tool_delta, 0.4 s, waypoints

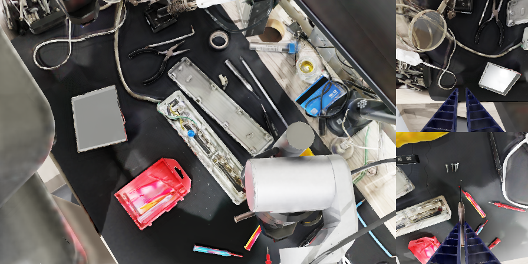R 112 865 77, 1 100 0, 33 0 -94, 8. L -217 797 421, 0 100 0, 57 0 -82, 15. Camera 951, 0 97 25, 100 0 0

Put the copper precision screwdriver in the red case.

R359419504500506500492 L500500500500500500499
